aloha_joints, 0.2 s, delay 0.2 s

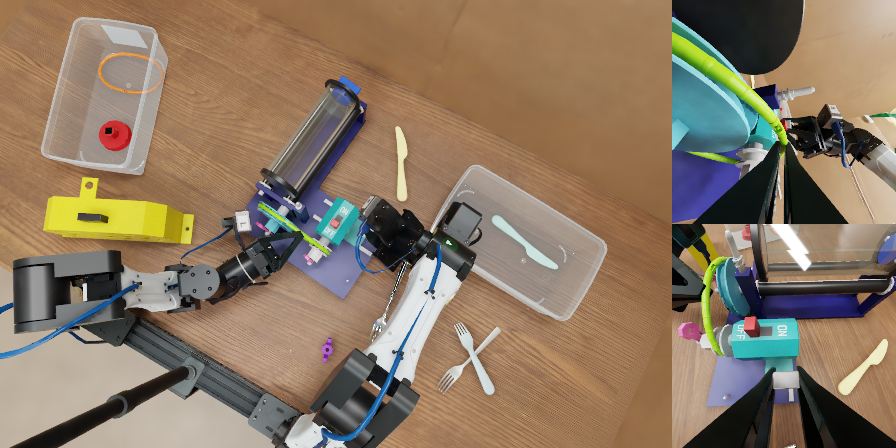R joints -5 119 94 -62 -47 -89, 417 -170 119, 9 72 -69, 99 -12 1, 22. L joints -52 113 32 82 -24 -74, 329 -63 137, 88 -48 -5, -8 -24 97, 6. Camera 271 -180 959, 14 8 -99, 49 -87 0
[-0.908, 1.964, 0.559, 1.427, -0.410, -1.299, 0.06, -0.082, 2.084, 1.641, -1.077, -0.812, -1.551, 0.24]

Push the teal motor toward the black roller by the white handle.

[-0.908, 1.964, 0.560, 1.427, -0.410, -1.299, 0.19, -0.072, 2.115, 1.676, -1.096, -0.838, -1.561, 0.00]
